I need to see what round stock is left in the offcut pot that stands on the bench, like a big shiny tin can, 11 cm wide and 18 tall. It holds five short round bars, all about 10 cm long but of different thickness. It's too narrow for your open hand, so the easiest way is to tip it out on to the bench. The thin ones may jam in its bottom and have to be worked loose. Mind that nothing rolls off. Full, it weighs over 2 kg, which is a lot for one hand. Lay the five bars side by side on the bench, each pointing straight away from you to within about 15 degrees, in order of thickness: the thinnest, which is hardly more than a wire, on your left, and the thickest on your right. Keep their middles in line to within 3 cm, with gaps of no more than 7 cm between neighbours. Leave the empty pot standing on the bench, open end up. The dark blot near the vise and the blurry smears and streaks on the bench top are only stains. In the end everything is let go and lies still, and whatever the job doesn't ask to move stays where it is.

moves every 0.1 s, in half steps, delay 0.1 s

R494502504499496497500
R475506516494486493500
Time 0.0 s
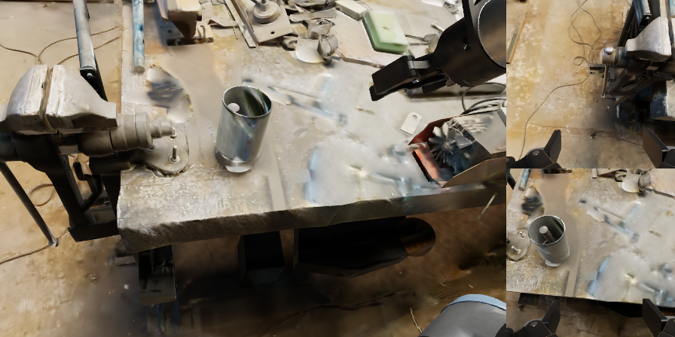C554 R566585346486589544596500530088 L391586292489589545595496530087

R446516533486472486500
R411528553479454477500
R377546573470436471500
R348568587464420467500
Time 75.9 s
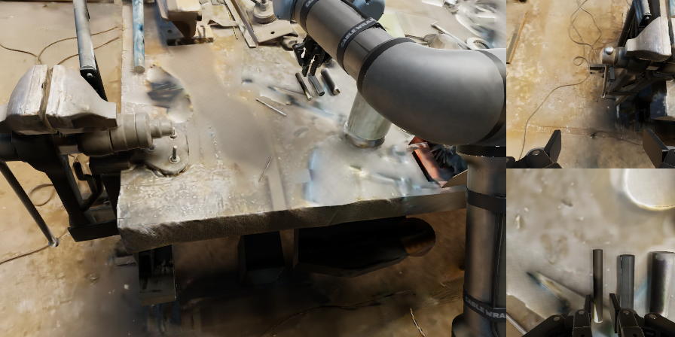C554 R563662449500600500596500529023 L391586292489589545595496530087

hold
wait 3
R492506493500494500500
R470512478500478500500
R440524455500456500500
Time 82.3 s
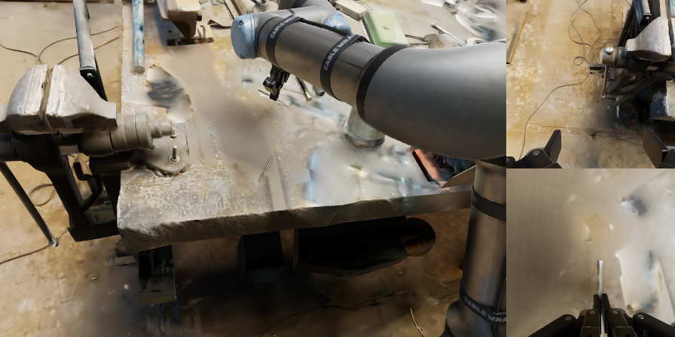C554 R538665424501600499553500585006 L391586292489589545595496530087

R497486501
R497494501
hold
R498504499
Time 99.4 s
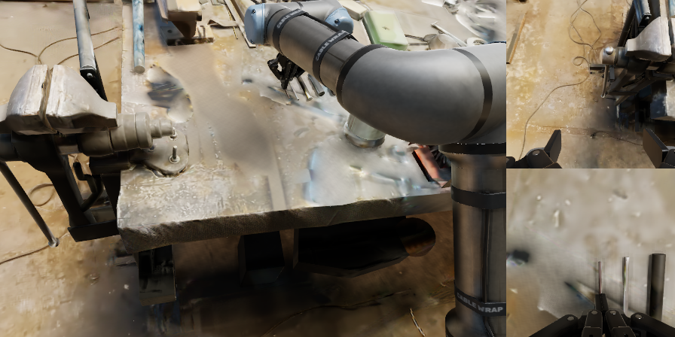C554 R548673444500600500596500530002 L391586292489589545595496530087

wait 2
R500500500
R500502500
R500504500
R500506500
R500508500
R500510500
R500512500
R500512500
R500512500
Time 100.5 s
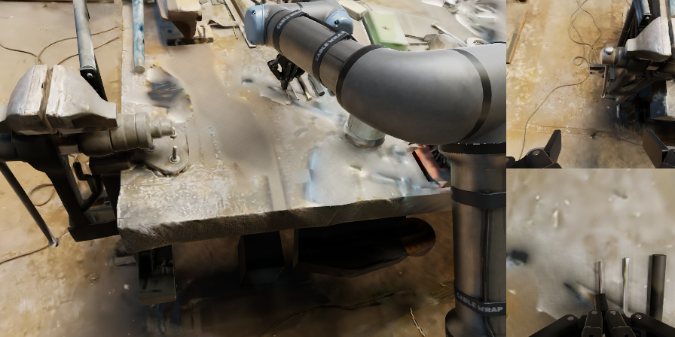C554 R548673444500600500596500530002 L391586292489589545595496530087

R500508500
R500506500
R500504500
hold
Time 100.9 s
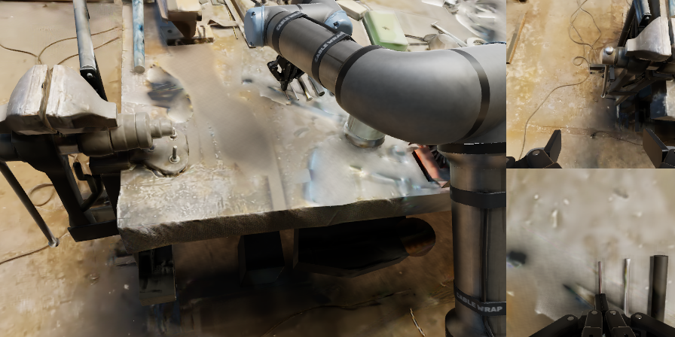C554 R548674445500600500596500530002 L391586292489589545595496530087

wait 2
R500500500500500500514
R500500500500500500511
R500482500500500500511
R500466500500500500511
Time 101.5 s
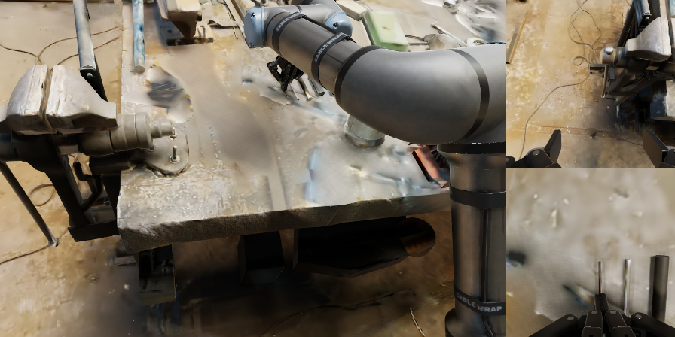C554 R548675445500600500596500530011 L391586292489589545595496530087

R500448500
R500432500
R499440502
R500456500
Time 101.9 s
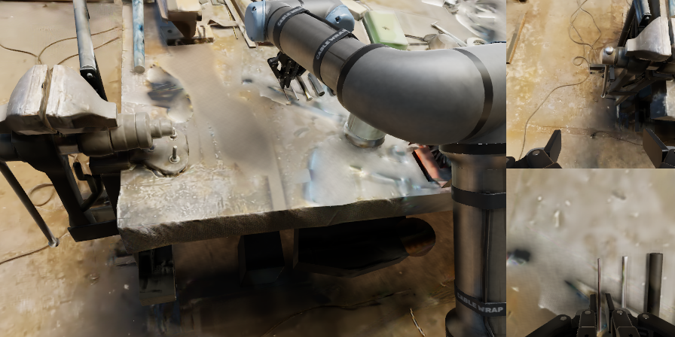C554 R548671444500600499596500530013 L391586292489589545595496530087

R499470502
R499480502
R499486502
R499490502
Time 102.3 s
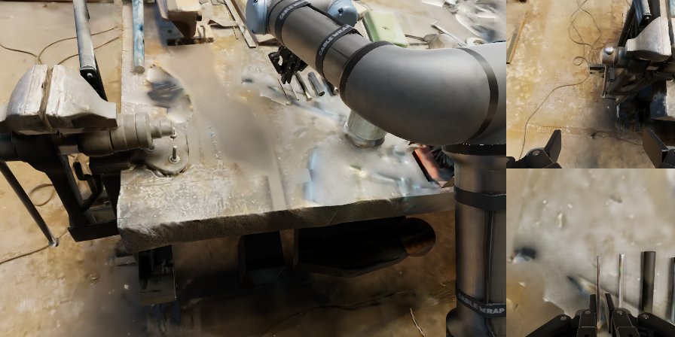C554 R548667444500600499596500530013 L391586292489589545595496530087

R500492500
R500494500
hold
hold
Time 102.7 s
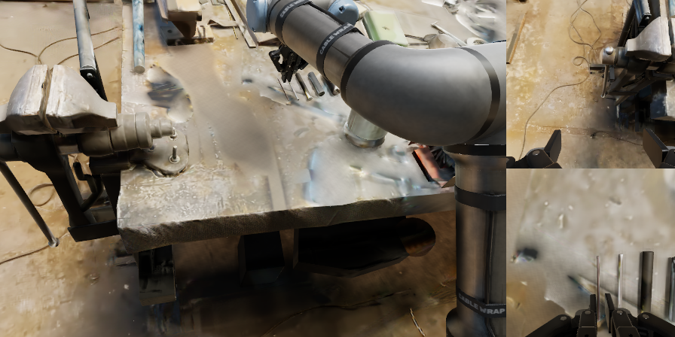C554 R548666445500600500596500530013 L391586292489589545595496530087

hold
hold
R519472495500500500540
R539440489500500500540
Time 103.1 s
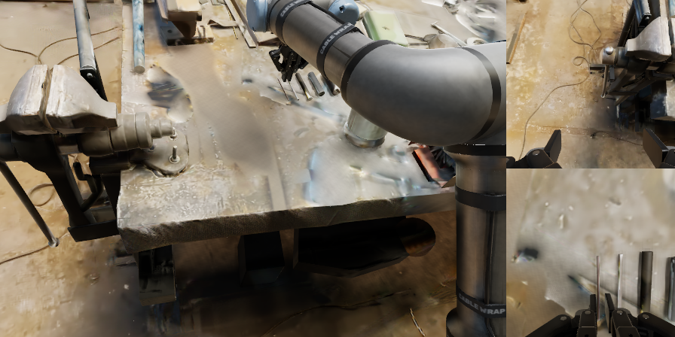C554 R548665445500600500596500530013 L391586292489589545595496530087

R556410483500500500540
R568390479500500500540
R573378477500500500540
R578374477500500500540
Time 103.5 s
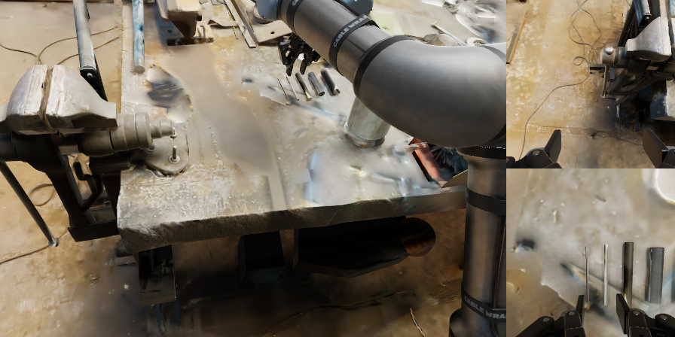C554 R555655442500600500596500529052 L391586292489589545595496530087

R578372475500500500536
R580370475500500500534
R561402481500500500527
R541432488500500500514
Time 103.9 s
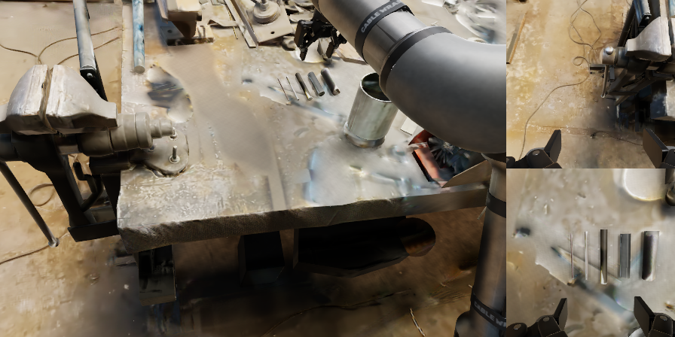C554 R564639440500600500596500529085 L391586292489589545595496530087

R524462492
R512480496
R505490498
R503496499
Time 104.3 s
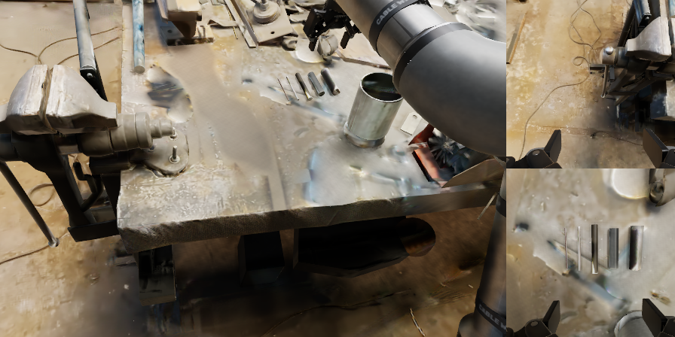C554 R567635439500600500596500529088 L391586292489589545595496530087

hold
hold
hold
hold
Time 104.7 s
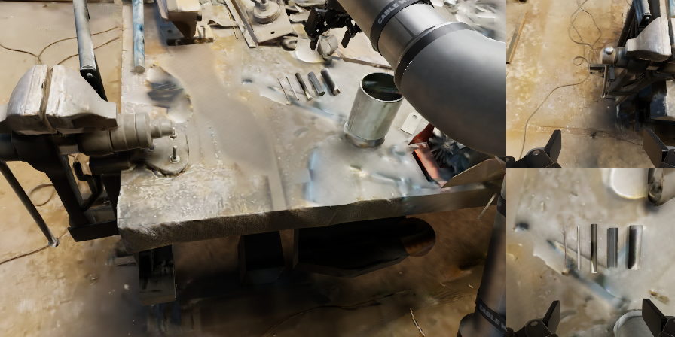C554 R567634439500600500596500529088 L391586292489589545595496530087

hold
hold
hold
hold
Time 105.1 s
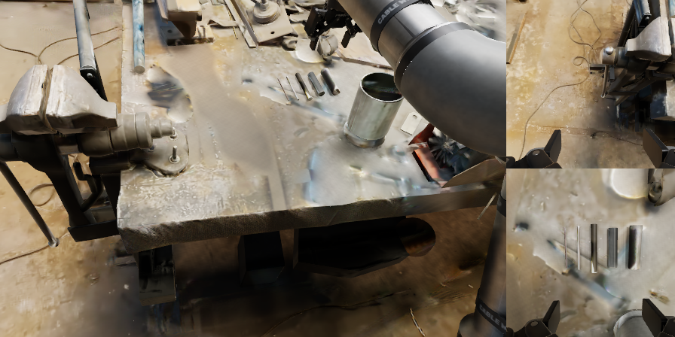C554 R567634439500600500596500529088 L391586292489589545595496530087

hold
hold
hold
hold
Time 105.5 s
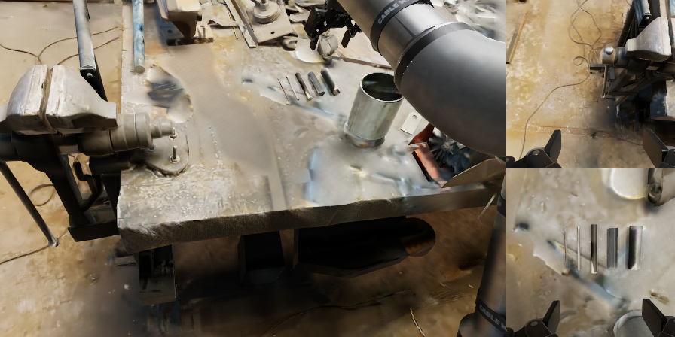C554 R567634439500600500596500529088 L391586292489589545595496530087

hold
hold
hold
hold
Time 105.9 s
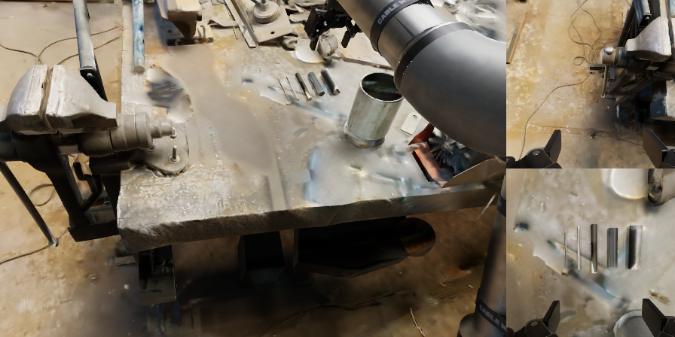C554 R567635439500600500596500529088 L391586292489589545595496530087

done
